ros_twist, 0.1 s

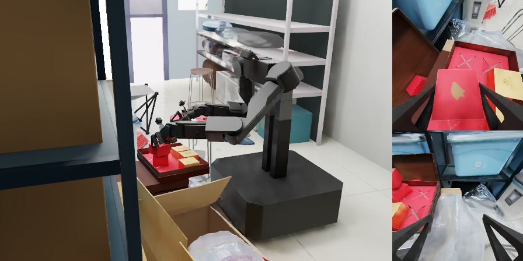R 388 -337 111, 92 1 -39, 0 -100 -2, 99. L 567 -28 113, 26 -65 -71, -94 -34 -3, 80. Camera 989 1685 829, -32 -88 -34, -94 34 0

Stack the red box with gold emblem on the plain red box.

right_twist: {linear: {x: 0.000, y: 0.000, z: 0.000}, angular: {x: 0.00, y: 0.00, z: 0.00}}
right_gripper: {position: 0.099}
left_twist: {linear: {x: 0.004, y: 0.006, z: 0.002}, angular: {x: 0.00, y: 0.00, z: 0.00}}
left_gripper: {position: 0.077}
